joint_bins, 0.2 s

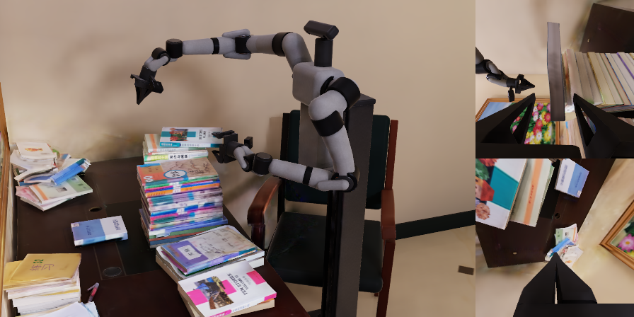R joints -62 67 -44 -83 -15 -10 -69, 547 -401 432, 36 -5 -93, 90 26 33, 0. L joints 27 13 -42 -126 -100 -31 -12, 306 -216 296, 40 -92 0, 0 0 -100, 66. Camera 922 1696 967, -33 -88 -34, -94 35 0

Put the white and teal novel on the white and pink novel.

128 128 128 128 128 128 128 0 128 128 128 128 129 128 127 73
